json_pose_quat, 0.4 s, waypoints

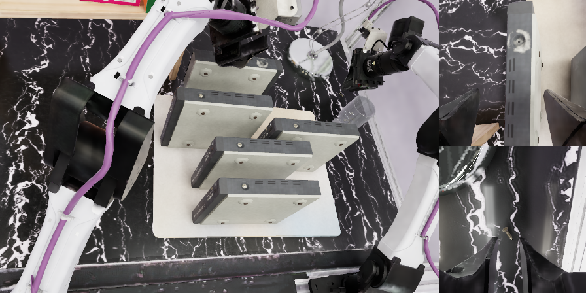R 524 -472 40, 47 -3 -88, -2 -100 2, 22. L 451 -58 227, 12 -80 -58, -98 1 -22, 64. Camera 5 202 697, 42 -33 -85, -14 -94 29
{"right": {"position": [0.524, -0.472, 0.040], "rotation": [0.013, 0.970, -0.008, 0.243], "gripper": 0.022}, "left": {"position": [0.451, -0.058, 0.227], "rotation": [0.246, 0.590, -0.666, 0.384], "gripper": 0.064}}

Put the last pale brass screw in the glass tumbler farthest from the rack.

{"right": {"position": [0.526, -0.471, 0.021], "rotation": [0.004, 0.969, 0.002, 0.246]}, "left": {"rotation": [0.246, 0.589, -0.666, 0.385]}}
